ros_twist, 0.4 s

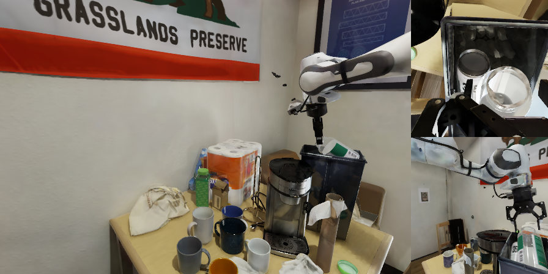R 633 -302 401, -10 -25 -96, 42 -89 18, 76. Camera 299 584 600, 76 -61 -22, -63 -78 0

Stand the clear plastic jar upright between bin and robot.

twist: {linear: {x: 0.000, y: 0.000, z: 0.001}, angular: {x: 0.00, y: -0.01, z: 0.01}}
gripper: {position: 0.076}
